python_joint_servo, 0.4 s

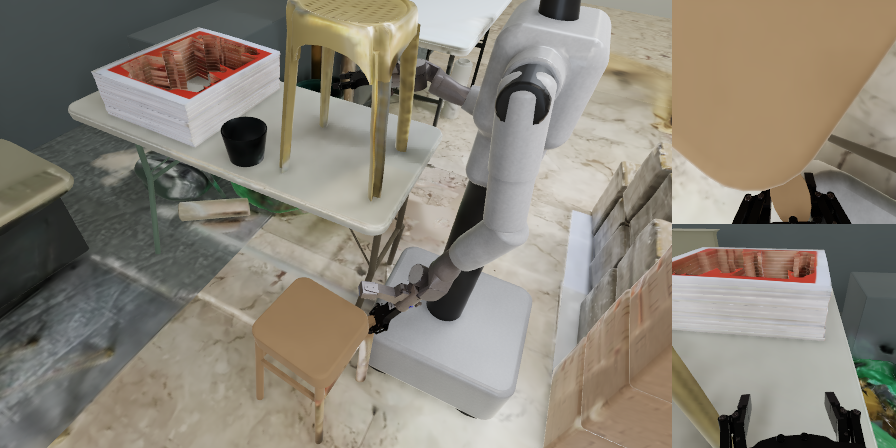R joints 0 12 0 -101 7 24 8, 570 -235 868, 95 16 -27, 16 -99 0, 70. L joints 12 1 18 -35 -39 -16 20, 176 270 371, 46 27 -85, 51 -86 0, 30. Camera 2 953 1483, 30 -65 -70, -89 -46 5
right.servo_j([0.002, 0.208, -0.007, -1.760, 0.116, 0.424, 0.131])
right.gripper.move(0.070)
left.servo_j([0.201, 0.025, 0.310, -0.602, -0.678, -0.281, 0.347])
left.gripper.move(0.030)

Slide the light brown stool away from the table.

left.servo_j([0.218, 0.032, 0.326, -0.664, -0.642, -0.235, 0.447])
left.gripper.move(0.000)
